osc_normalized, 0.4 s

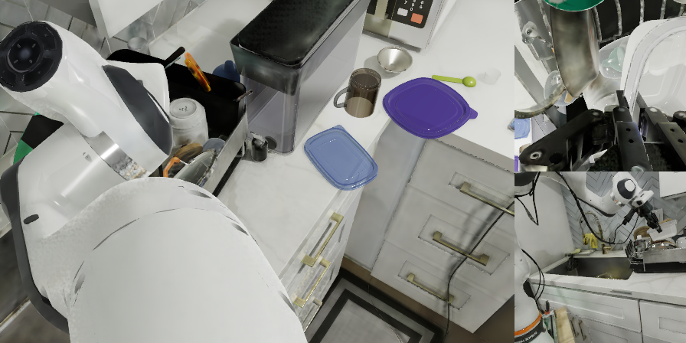R 707 17 212, 48 -23 -85, 77 58 27, 10. Camera 159 1 765, 58 -19 -79, -31 -95 0

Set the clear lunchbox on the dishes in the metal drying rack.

[0.002, 0.004, -0.126, 0.005, 0.003, 0.002, 1.00]
